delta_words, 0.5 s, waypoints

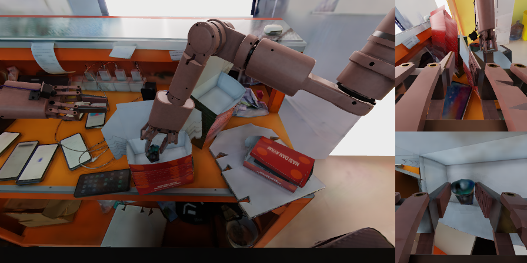R -126 424 343, -41 91 0, 90 41 18, 36. L -250 300 387, 93 27 24, 16 30 -94, 22. Base. Head 0 46. Camera 575, 0 72 69, 100 0 0

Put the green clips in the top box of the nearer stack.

R left 3 down 9 away 1 tipaway 0 close 36 L right 0 open 1 B500500500 E500499
